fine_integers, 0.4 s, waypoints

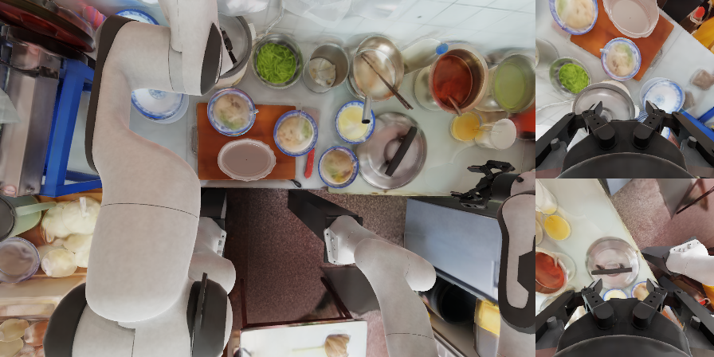R 259 -504 351, 2 1 -100, -83 55 -1, 85. L 563 260 293, 2 1 -100, -53 85 -1, 85. Camera 318 185 969, -9 -14 -99, 2 -99 14
25893,-50396,35077,-14717,27494,-26,8493,56301,26016,29307,-8549,30012,5,8496

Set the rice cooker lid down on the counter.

25503,-50738,35010,-14539,27922,56,8493,62634,24965,28399,-4863,31086,96,8496
